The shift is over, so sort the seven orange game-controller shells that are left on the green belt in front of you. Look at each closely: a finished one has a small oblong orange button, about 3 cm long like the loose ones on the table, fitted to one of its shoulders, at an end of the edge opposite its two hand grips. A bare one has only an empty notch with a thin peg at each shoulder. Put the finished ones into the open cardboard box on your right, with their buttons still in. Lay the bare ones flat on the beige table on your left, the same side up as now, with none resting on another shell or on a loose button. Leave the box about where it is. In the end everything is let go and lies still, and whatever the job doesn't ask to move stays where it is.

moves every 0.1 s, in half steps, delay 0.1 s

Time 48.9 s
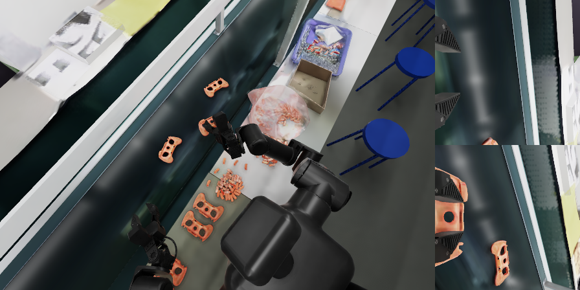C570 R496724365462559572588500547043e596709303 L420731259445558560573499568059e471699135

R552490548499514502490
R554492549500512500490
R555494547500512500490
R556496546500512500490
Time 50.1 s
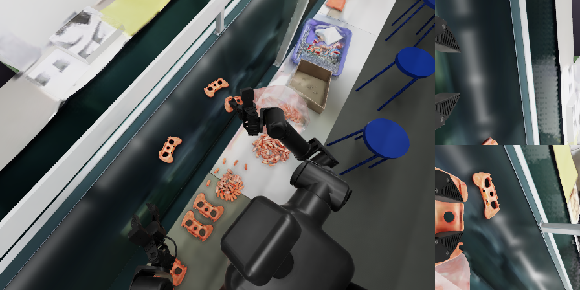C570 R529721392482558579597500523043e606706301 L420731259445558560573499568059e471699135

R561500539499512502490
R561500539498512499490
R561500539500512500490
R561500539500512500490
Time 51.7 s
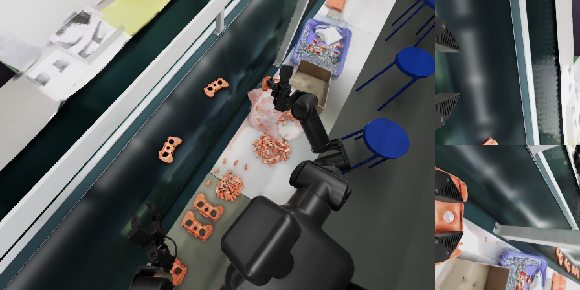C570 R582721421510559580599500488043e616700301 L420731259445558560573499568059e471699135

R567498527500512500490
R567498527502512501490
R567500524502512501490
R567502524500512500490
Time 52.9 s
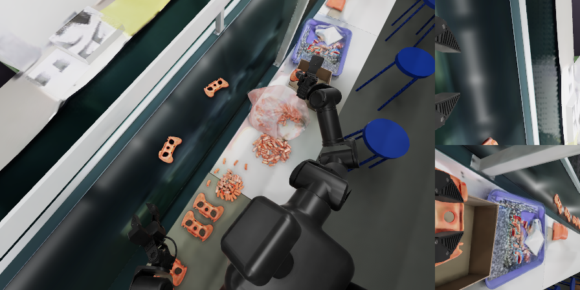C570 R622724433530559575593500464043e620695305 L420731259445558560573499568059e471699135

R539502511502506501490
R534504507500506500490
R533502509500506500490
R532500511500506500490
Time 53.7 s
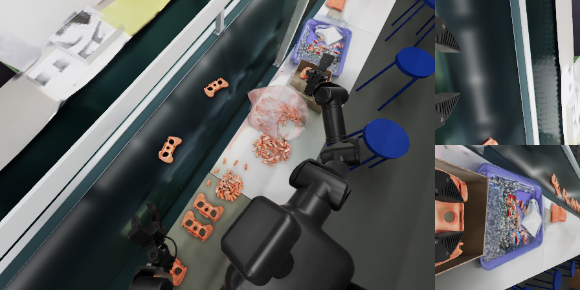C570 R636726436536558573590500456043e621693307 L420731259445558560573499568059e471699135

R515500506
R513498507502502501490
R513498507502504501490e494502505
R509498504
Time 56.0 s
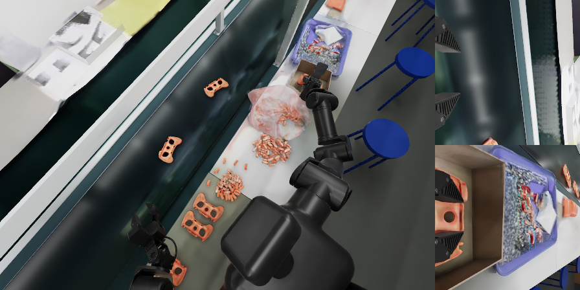C570 R640746440538559572588500453043e615695310 L420731259445558560573499568059e471699135

R498512499
R498514499
R497514500
R497510500500500500517
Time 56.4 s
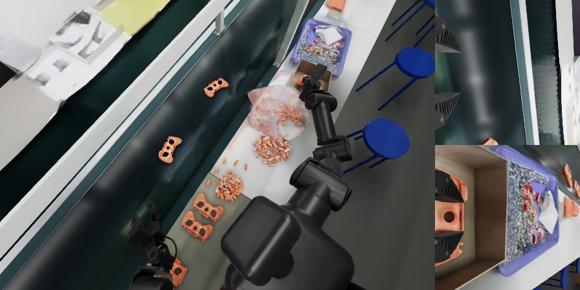C570 R640748440538559572588500453043e615695311 L420731259445558560573499568059e471699135

R497504500500500500517
R498502499498500499514
R498502499498500499506
hold
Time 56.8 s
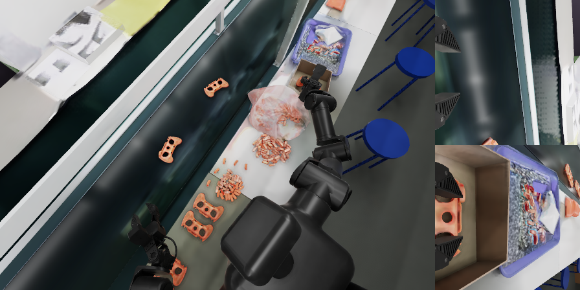C570 R640748440538559572588500453058e614695311 L420731259445558560573499568059e471699135

hold
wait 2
R500480500
R498458499
R500434503
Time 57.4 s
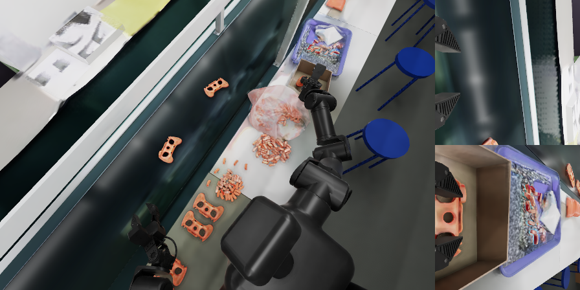C570 R639745440538559571588499453058e615695311 L420731259445558560573499568059e471699135

R500428503
R490426503503498500500
R483428503502494501500
R466440503500490500500
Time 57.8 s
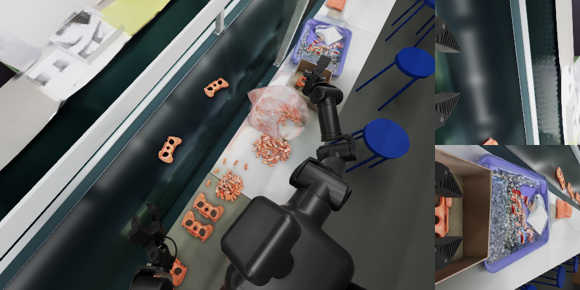C570 R636731440536559572589500455058e618692311 L420731259445558560573499568059e471699135

R458446504500490500500
R440470504500486500500
R435480505502484501500
R427496502499482502500
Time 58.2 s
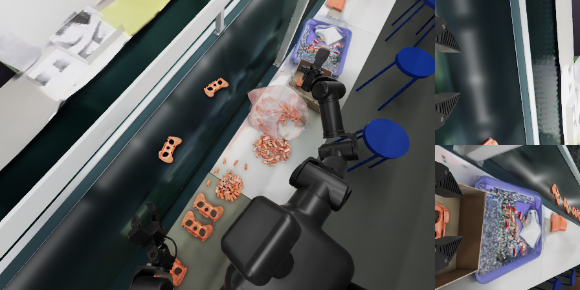C570 R628724441531559574592499462058e619691312 L420731259445558560573499568059e471699135

R427500502499482502500
R424502502499482502500
R424500502499480502500
R424498502497480500500
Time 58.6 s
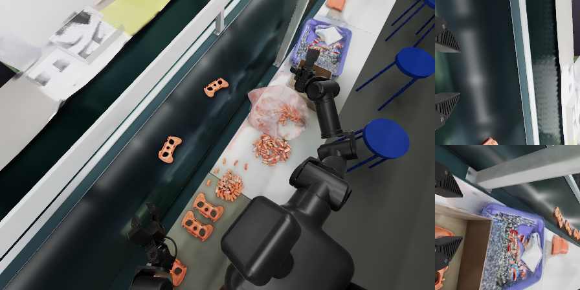C570 R611724441520560577597500475058e618691312 L420731259445558560573499568059e471699135

R427498502497482500500e486504509
R426498500499482502500e484506508
R424498499499482502500
R425500498499482502500
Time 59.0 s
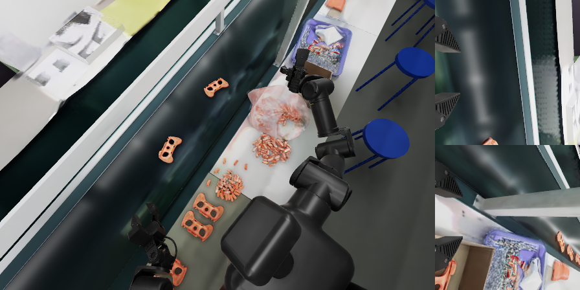C570 R597724441510562578599500488058e616691314 L420731259445558560573499568059e471699135

R424498496499482502500
R425500495497482500500
R424498496498482499500
R425496495500482500500
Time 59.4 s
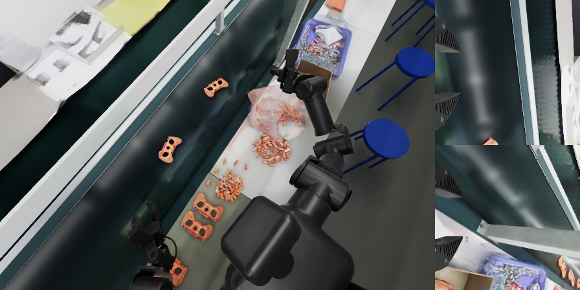C570 R584724441502563578600500498058e614691316 L420731259445558560573499568059e471699135

R424498492499480502500
R426500493497480500500
R426498493497482500500
R425498490499482502500
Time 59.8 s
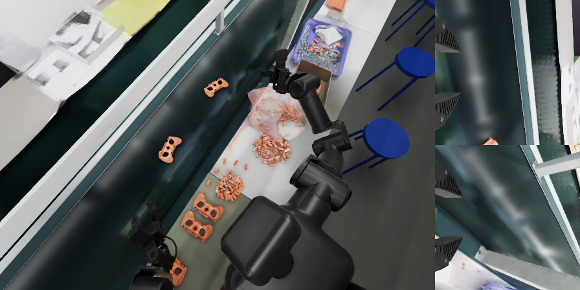C570 R567724439490564576599500513058e612690319 L420731259445558560573499568059e471699135

R427500489499482502500
R427500489498482499500
R425498488498482499500
R425500488497482500500
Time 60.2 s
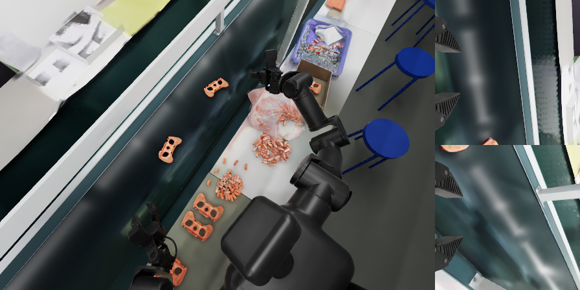C570 R553724437481565574597499525058e610688322 L420731259445558560573499568059e471699135

R426504486497482500500
R429506486498482499500
R429510486498482499500
R431512487498482499500
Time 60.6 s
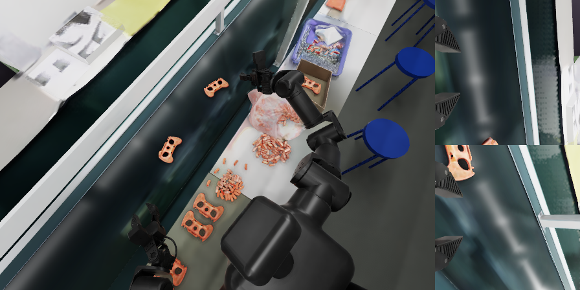C570 R540725435473566570593500536058e607687325 L420731259445558560573499568059e471699135

R432512485499482502500
R432514485499482502500
R433518483498482499500
R431518482498482499500
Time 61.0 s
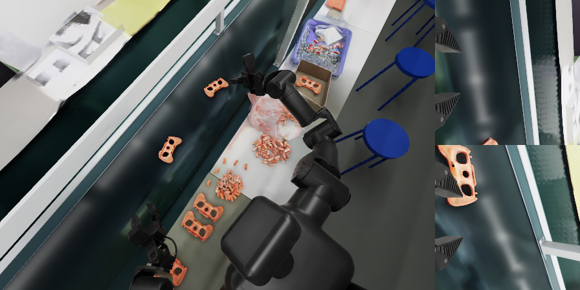C570 R526729431464567566588500548058e603686328 L420731259445558560573499568059e471699135

R437516484498484499500e470506508
R460510491500490500500e478508504
R464510489499492502500
R465510490499492502500
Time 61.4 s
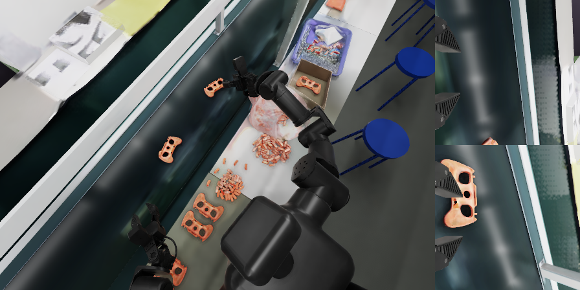C570 R516731429459567562583500556058e598687329 L420731259445558560573499568059e471699135

R465510490498492499500
R473508493498494499500
R479506495
R484506495499496502500
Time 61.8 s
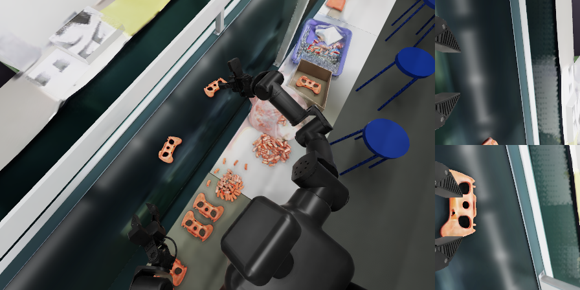C570 R511733428457568559580500559058e595687330 L420731259445558560573499568059e471699135

R483504493
R485504494500496500500
R484506495
R484504495500496500500
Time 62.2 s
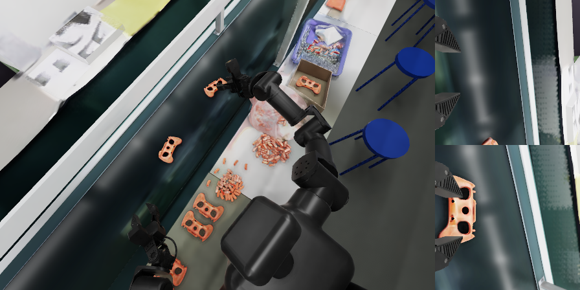C570 R508734427455568558579500561058e594687331 L420731259445558560573499568059e471699135

R486504495
R494502498
R497500498
hold
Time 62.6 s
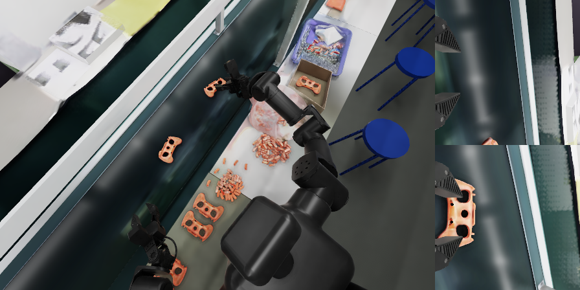C570 R506735426455568557578500562058e592687331 L420731259445558560573499568059e471699135

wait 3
R485512511
R475526524
R469536529
R467536533500504500500
R467536528
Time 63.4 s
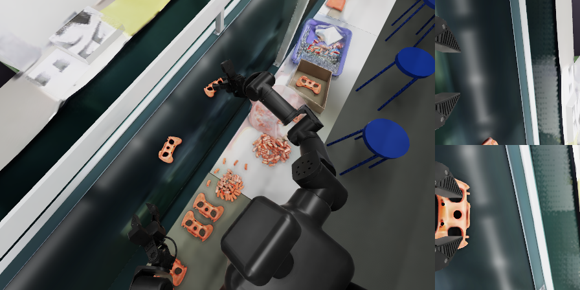C570 R501741432455568558579499562058e585687332 L420731259445558560573499568059e471699135

R472536522
R484534515
R491530509
R496524505
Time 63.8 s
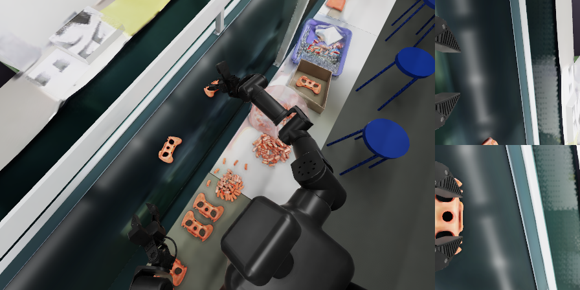C570 R497748436455568558579500561058e577687333 L420731259445558560573499568059e471699135

R498520503
R499510502500500500469
R500504500500500500469
R502500501500500500477
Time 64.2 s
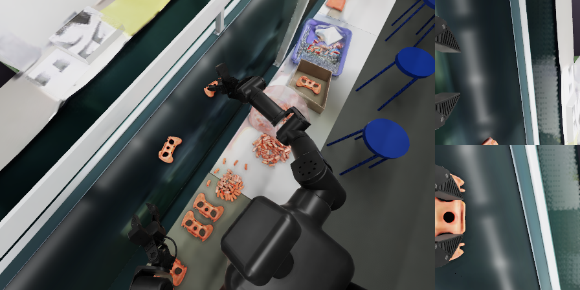C570 R496750436455568558579500561042e576688333 L420731259445558560573499568059e471699135

R502502501500500500486
R502486501500502500486
R502468501498502499486
R500442503
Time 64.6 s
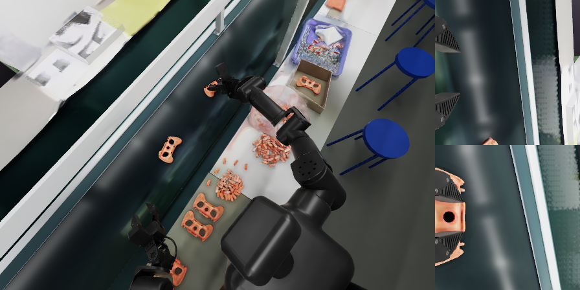C570 R496748435456569557579500561042e576687333 L420731259445558560573499568059e471699135

R501424506
R500448507
R500478507
hold
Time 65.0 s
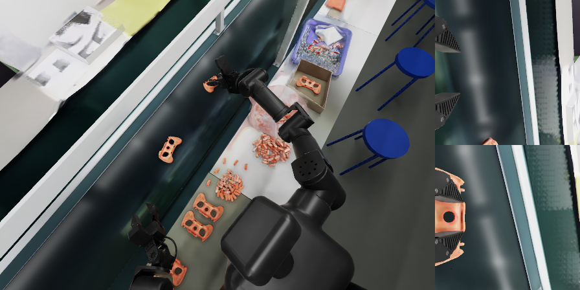C570 R496739436455568558579500561042e578685335 L420731259445558560573499568059e471698135

hold
R490496483502494501490 L490500483500504500500
R480492463502490501490 L477500466500508500500
R473492448500488500490 L464500447497506500500
R471492444500486500490 L460504439497506500500
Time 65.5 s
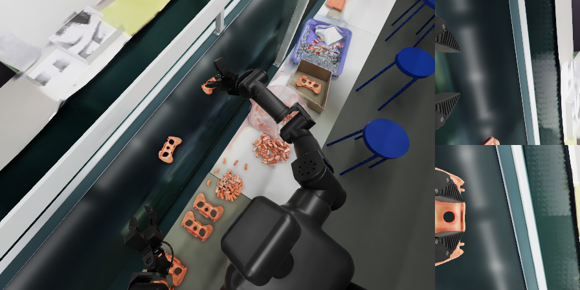C570 R492737429452568555576500565042e580686334 L417730253448558563577499564059e472693129

R469490440500484500490 L459504438499506502500
R469490438501484498490 L455504433497506500500
R468488442501484498490 L458504435497506500500
R469490440500484500490 L460502443498504503500e530486480
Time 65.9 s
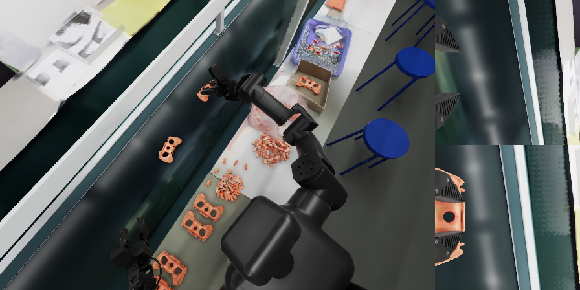C570 R485735417446568550568500574042e583688332 L410730242452558566581499559059e476685122

R469494438500484500490 L468504452499504502500e527492487
R470496439498484499490 L472502457500504500500
R471496437500484500490 L480502473
R470496436500484500490e502516487 L491502489
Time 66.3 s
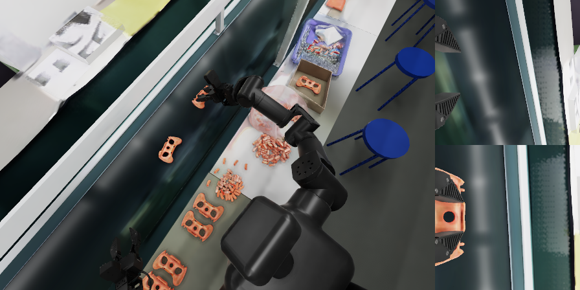C570 R480733406441568544560500580042e584689332 L405730235454558567582499557059e479682119

R471502434498484499490e498516489
R470496436500484500490
R472498433500484500490
R473504431500484500490
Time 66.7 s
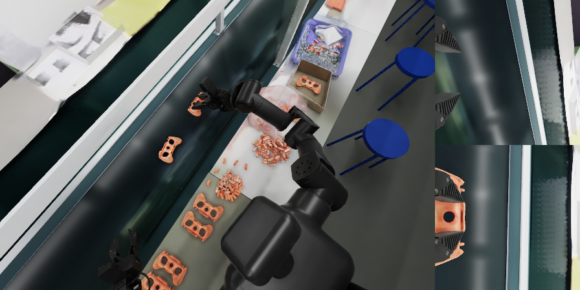C570 R474732394437568537551500586042e585691330 L404731234454558567582500557059e479682119

R473506431500484500490
R474506427500484500490
R476506428498484499490
R477506429498484499490
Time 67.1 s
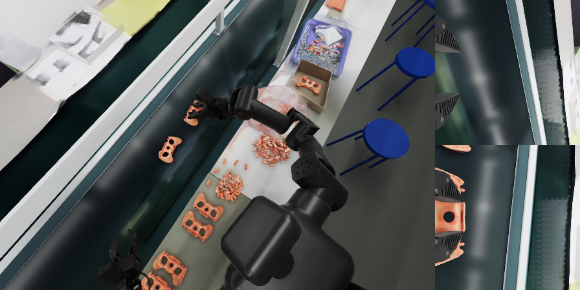C570 R468733378433568529540500592042e586692329 L404730234454558567582500557059e480682119

R476504428500482500490
R477506429500482500490
R482508430500484500490
R480506429500484500490e494514488
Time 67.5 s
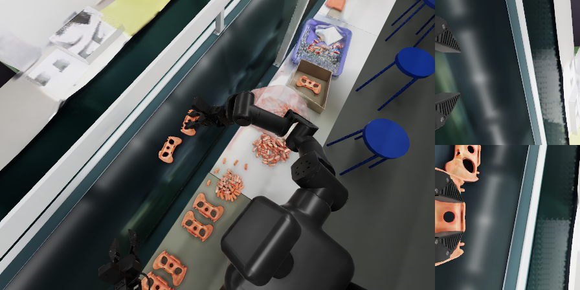C570 R463733365430568521529500596042e585693328 L404730234454558567582500557059e480682119

R480506429498484499490e491514489
R481504427498484499490
R484504427500482500490
R483502428499482502490
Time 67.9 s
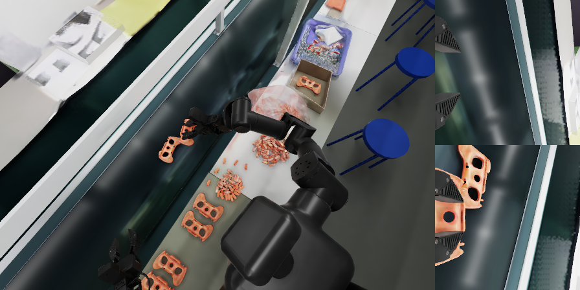C570 R460734352428568514519500598042e584695326 L404730234454558567582500557059e480682119

R484504429500484500490
R486504428500484500490
R486502428500484500490
R486502431500484500490
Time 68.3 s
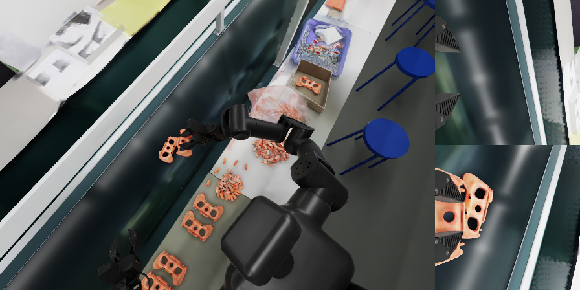C570 R457734336427568504506500600042e583696325 L404730234454558567582500557059e480682119

R487502426500482500490
R488502427500482500490
R490502429500484500490
R491502427500482500490e487514488
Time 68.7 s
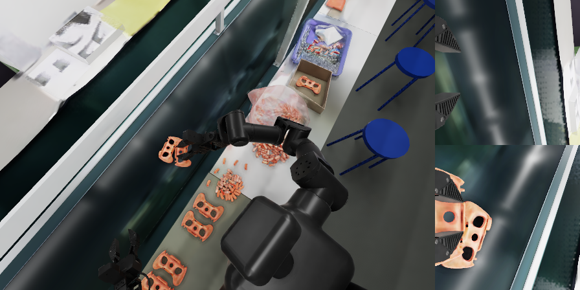C570 R455735324427568497496500600042e582697325 L404730234454558567582500557059e480682119

R491500427500482500490
R492502425500484500490
R494502424500482500490
R496502428500482500490
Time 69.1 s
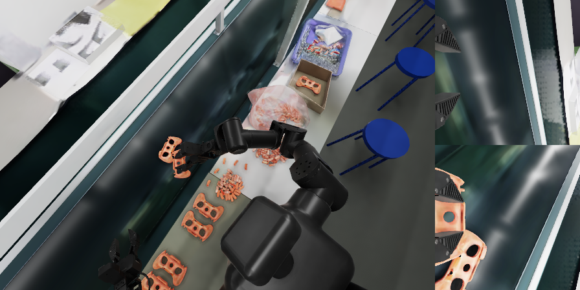C570 R453735307428568487482500598042e578699323 L404730234454558567582500557059e480682119

R496502430500484500490
R496502428500484500490
R497500426499482502490
R500500426499482502490
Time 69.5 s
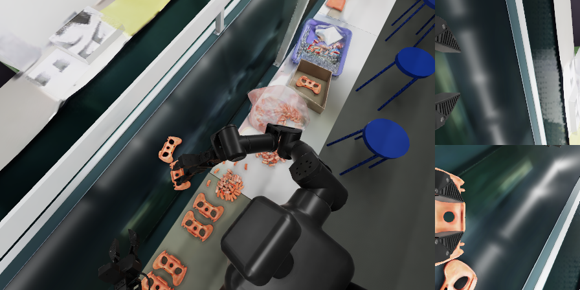C570 R453736295430568479472500596042e576700322 L404730234454558567582500557059e480682119

R500502428500482500490
R500502426500482500490
R501500427502482501490
R502500425500482500490
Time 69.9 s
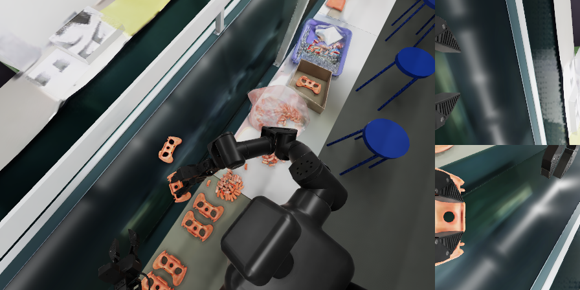C570 R453736281433568471461500592042e572700321 L404730234454558567582500557059e480682119

R504500426500482500490
R504500426500482500490
R507502426500482500490
R506502428500482500490
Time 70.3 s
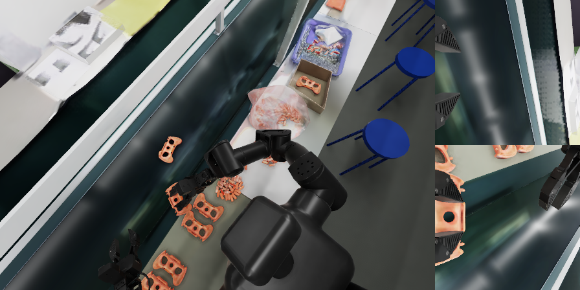C570 R454736264438568462448500586042e567701320 L404730234454558567582500557059e480682119

R508502427500480500490
R508500427500480500490
R509502430500482500490
R510502428500482500490
